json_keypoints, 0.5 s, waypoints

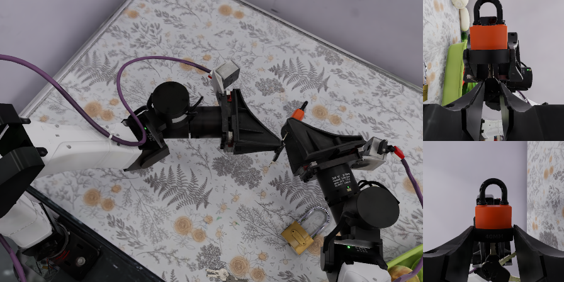R 409 -5 201, 66 75 -3, -3 -1 -100, 48. L 370 16 204, 56 -83 -4, 1 -4 100, 20. Camera 139 -6 762, 29 19 -94, 54 -84 0
{"right": {"points": [330.3, -95.6, 204.3, 410.1, -5.0, 235.1, 408.2, -5.6, 167.4]}, "left": {"points": [302.2, 115.5, 208.4, 369.7, 15.5, 224.2, 369.4, 17.1, 183.7]}}

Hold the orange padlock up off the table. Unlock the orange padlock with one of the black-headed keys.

{"right": {"points": [330.0, -96.0, 204.3, 408.1, -4.5, 212.9, 407.4, -4.8, 189.3]}, "left": {"points": [315.8, 114.9, 208.1, 383.6, 15.5, 212.9, 383.4, 16.4, 192.9]}}
